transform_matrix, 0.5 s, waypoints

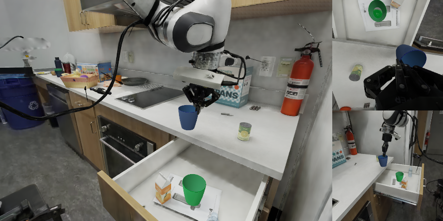R 657 -115 321, 17 16 -97, -19 97 13, 3. Camera 162 -385 537, 71 61 -37, 65 -76 0
matrix: -0.968 -0.189 0.167 0.657 -0.162 0.973 0.163 -0.115 -0.193 0.130 -0.972 0.321; gripper: 0.003

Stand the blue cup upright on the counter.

matrix: -0.971 -0.193 0.144 0.742 -0.169 0.972 0.161 -0.048 -0.171 0.132 -0.976 0.317; gripper: 0.000
